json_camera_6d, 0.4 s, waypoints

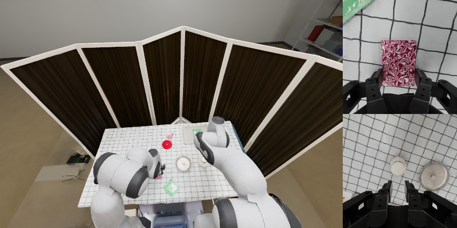R 266 256 981, 3 68 73, -93 28 -22, 22. L -112 476 1123, 3 68 73, -98 16 -11, 52. Camera 1158, -3 -68 -73
{"right": {"position": [0.266, 0.256, 0.981], "rotation": [0.359, 0.678, -0.642, -0.933, 0.285, -0.221], "gripper": 0.022}, "left": {"position": [-0.112, 0.476, 1.123], "rotation": [0.191, 0.716, -0.671, -0.981, 0.162, -0.105], "gripper": 0.052}}

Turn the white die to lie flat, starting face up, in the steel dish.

{"right": {"position": [0.247, 0.269, 1.002], "rotation": [0.300, 0.605, -0.738, -0.953, 0.228, -0.201], "gripper": 0.031}, "left": {"position": [-0.113, 0.460, 1.106], "rotation": [0.188, 0.715, -0.674, -0.982, 0.157, -0.107], "gripper": 0.042}}
